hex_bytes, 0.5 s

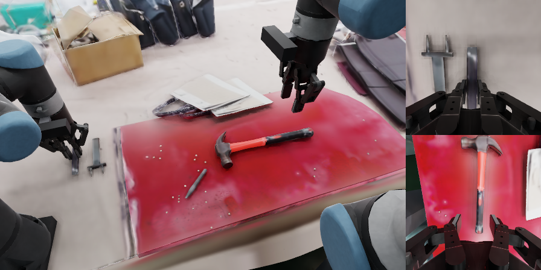R 196 372 467, 0 100 0, -25 0 97, 45. L -358 527 448, 0 100 0, -95 0 -30, 16. Camera 534, -1 72 69, 100 2 0

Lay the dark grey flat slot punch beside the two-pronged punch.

8008008008008008007767FC8057FA800800800FFF
